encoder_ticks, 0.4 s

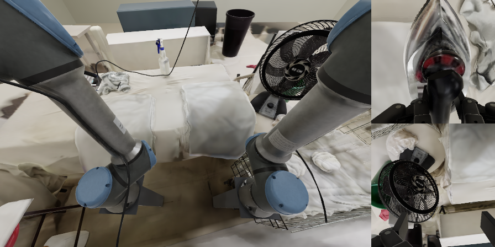R joints 1 -93 28 -23 -62 88, 261 -538 721, 47 3 -88, -3 100 2, 87. L joints -45 -110 -75 -87 83 -53, 559 627 264, 5 -12 -99, 99 13 3, 31. Camera -49 3 660, 57 3 -82, 3 -100 -1
2059,990,2362,1783,1344,3053,87,1534,794,1190,1054,2996,1445,31

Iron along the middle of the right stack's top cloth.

2059,990,2362,1783,1344,3053,88,1503,816,1207,1022,2994,1415,0
